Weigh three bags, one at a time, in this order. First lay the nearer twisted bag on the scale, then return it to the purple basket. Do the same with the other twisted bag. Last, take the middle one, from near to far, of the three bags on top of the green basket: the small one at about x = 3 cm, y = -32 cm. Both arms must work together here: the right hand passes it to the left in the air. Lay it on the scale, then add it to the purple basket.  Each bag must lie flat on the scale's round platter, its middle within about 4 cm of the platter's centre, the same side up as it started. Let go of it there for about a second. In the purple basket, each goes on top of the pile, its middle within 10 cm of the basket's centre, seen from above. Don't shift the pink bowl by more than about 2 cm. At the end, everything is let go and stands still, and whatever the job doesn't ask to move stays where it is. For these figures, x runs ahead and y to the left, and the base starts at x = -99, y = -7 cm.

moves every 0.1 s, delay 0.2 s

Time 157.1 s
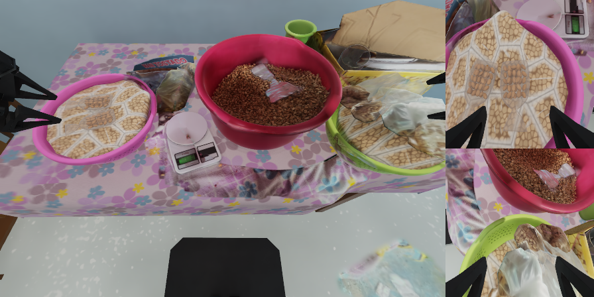C558 R606562321444574537514465592070e652531236 L409578323550576541543519412065e375543233

B510503500
B505502500
hold
hold
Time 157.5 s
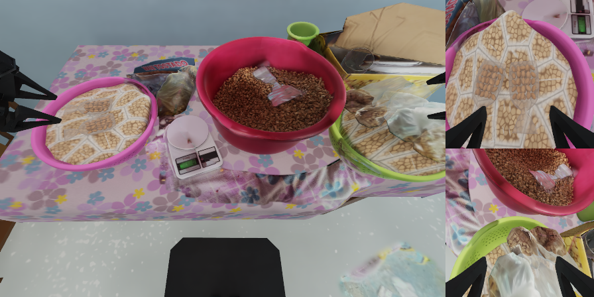C560 R603566317444574538516465592070e646535230 L405582323551576540542519411065e370547232

hold
L503504503498501499500
L507510505497500497500
L512518510495498494500
L516528512491497491500
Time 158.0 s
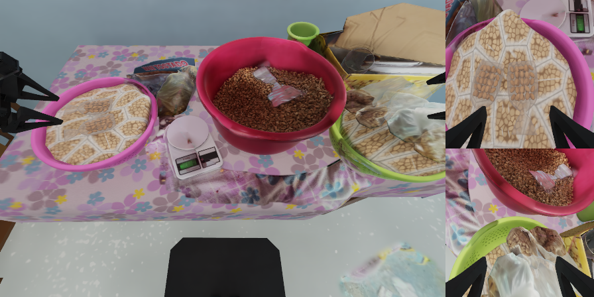C560 R603566316444574538516465592070e646535230 L407583323552577538540518410065e370548234

L513523511493498493500
L507522510495498495500
L505522509495498496500
L506524509495497496500
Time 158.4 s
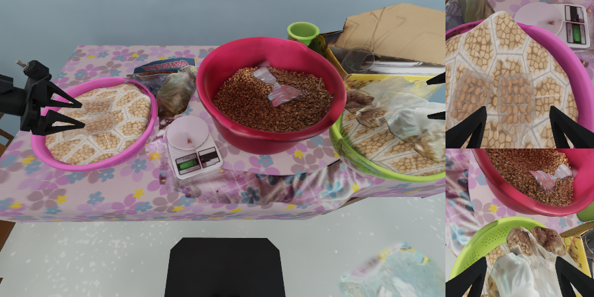C560 R603566316444574538516465592070e646535230 L413592326558575532542506410065e373553240

L503515506497498497500
L499512504
L497513504
L501512504e503505503
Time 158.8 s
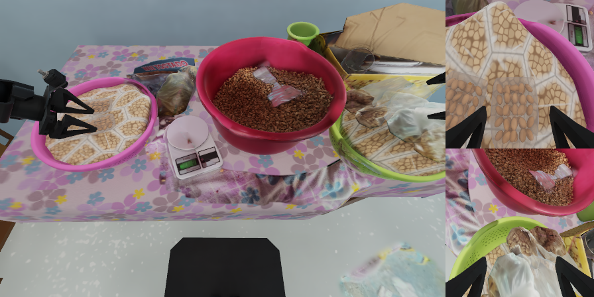C560 R603566316444574538516465592070e646535230 L414599327559575529543501410065e375557243

L500511503e502502502
L497510501
L497509501
L498509501
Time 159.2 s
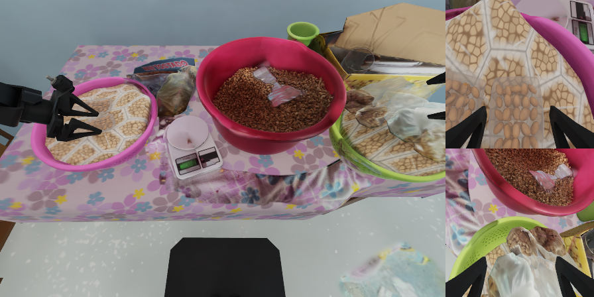C560 R603566316444574538516465592070e646535230 L415602328560574530543502410065e376559243

L499509502
L500509502
L499508501
L498504500
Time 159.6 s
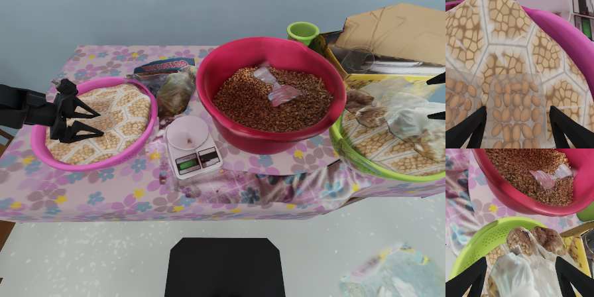C560 R603566316444574538516465592070e646535230 L416605328560575529543501410065e377560244

L497503500
L497503500
L497503500
L497503500
L498503500
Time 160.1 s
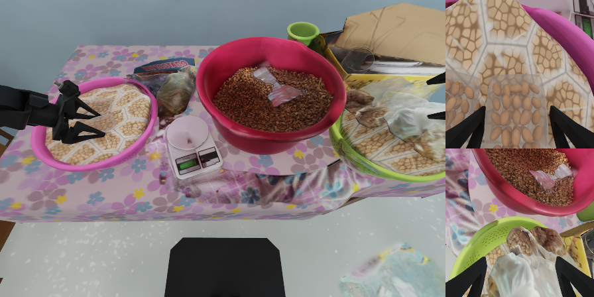C560 R603566316444574538516465592070e646535230 L416606329560575529543501410065e377561244

hold
hold
hold
L500501500499500500495
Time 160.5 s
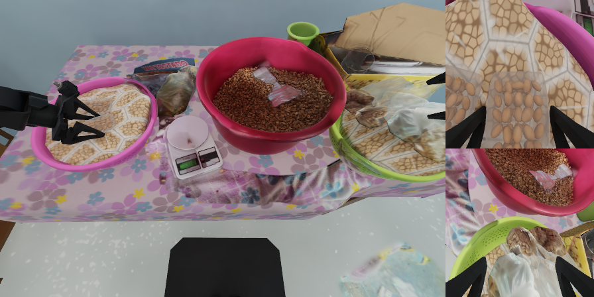C560 R603566316444574538516465592070e646535230 L415606329560574530544501410065e377561244

L501500500500500500495
L500499500500500500492
L500499499500500500492
L501499499500500500492
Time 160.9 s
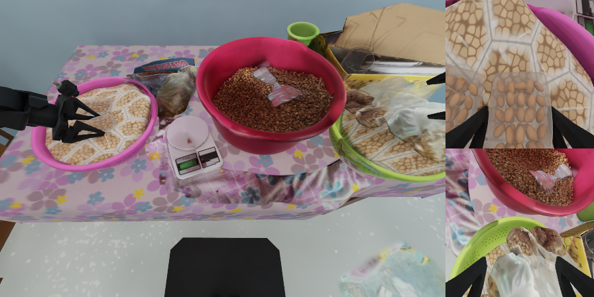C560 R603566316444574538516465592070e646535230 L415606329560574530544501410060e377561244

L500499499500500500492
L501499499500501500492
L501499499500500500492
L500498500500500500492
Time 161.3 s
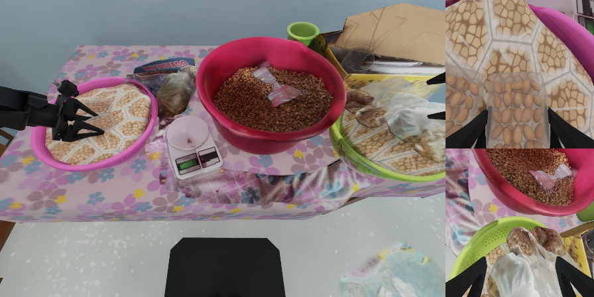C560 R603566316444574538516465592070e646535230 L415606329560574530544501410052e377561244

L501499499500500500492
L500498500500500500495
L500499499500501500506
L500492500
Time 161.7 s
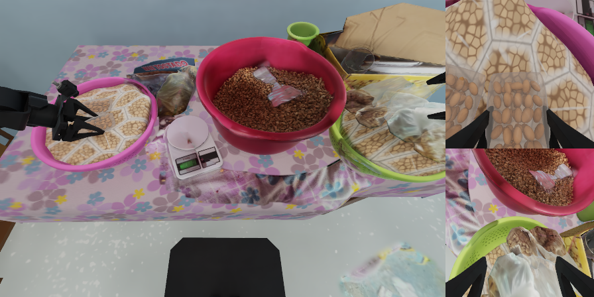C560 R603566316444574538516465592070e646535230 L415606329560574530545501410049e377561244

L502485501
L504472501
L505459502
L503461503503502502500
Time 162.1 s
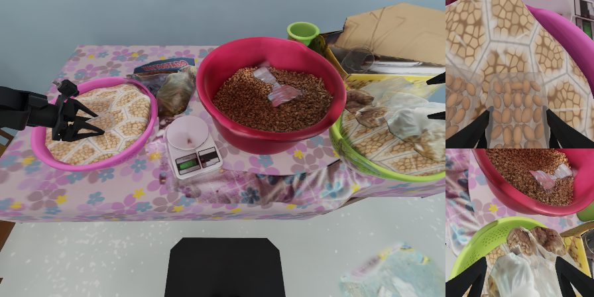C560 R603566316444574538516465592070e646535230 L416605328561574529545497411049e377560244

L505468504504502501500
L504482502
L503488502
L502489503
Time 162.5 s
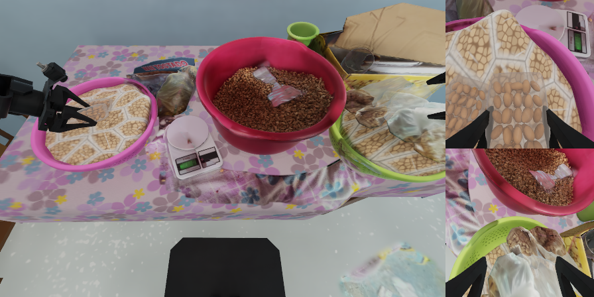C560 R603566316444574538516465592070e646535230 L417595328560574529545498411049e374554243

L502489503
L502489503
L501489503
L500492502
L500495501
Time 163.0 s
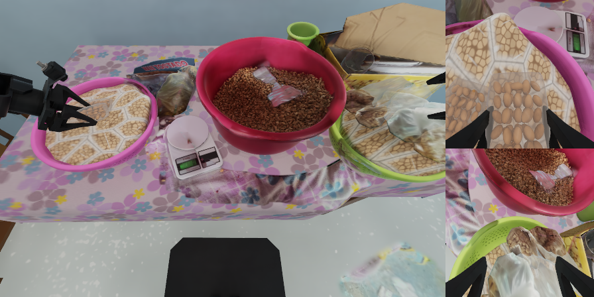C560 R603566316444574538516465592070e646535230 L417594328560574529545499411049e374553243

L501497500
L501497500
L500498500
hold
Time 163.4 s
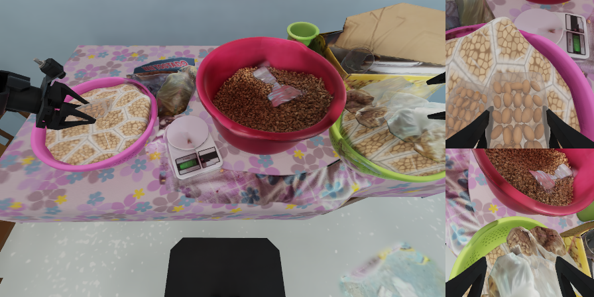C560 R603566316444574538516465592070e646535230 L417593329560574530544500410049e373553243

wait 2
L501499501499498500500
L503499502499496500500
L510499502500492501500
L515499501500489501500
L521501497500488500500
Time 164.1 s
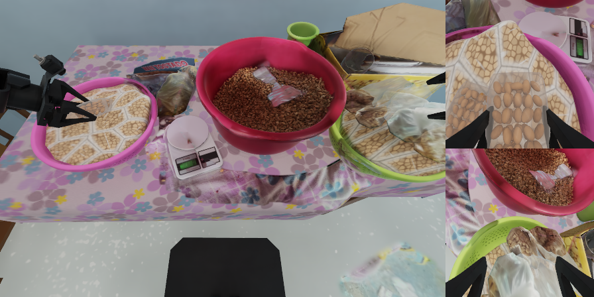C560 R603566316444574538516465592070e646535230 L418592332557574536553500415049e373553242

L522498501501485500500
L525498500501486500500
L529498500501486499500
L530498501501486499500
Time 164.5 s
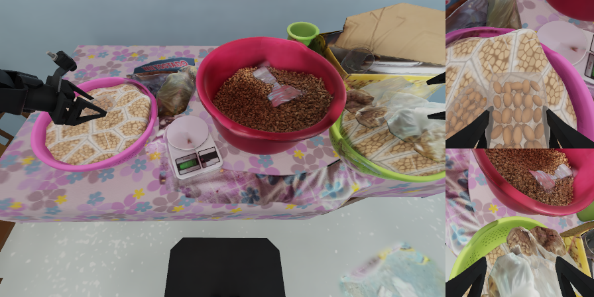C560 R603566316444574538516465592070e646535230 L422592333547575546570500429049e374556239

L530497501501486498500
L529496502501485498500
L528497502501485499500
L530498501502486498500
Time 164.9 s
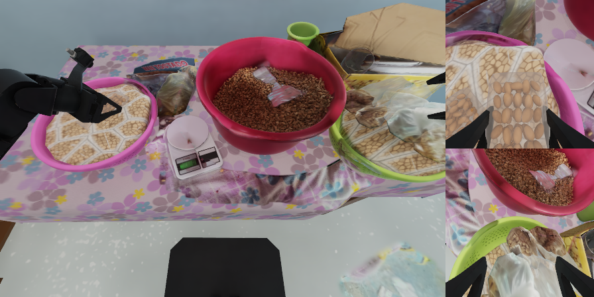C560 R603566316444574538516465592070e646535230 L430592336532576557586501450049e378565239

L531497501502486498500
L537500495501486498500
L543497493503486497500
L546498486504489497500
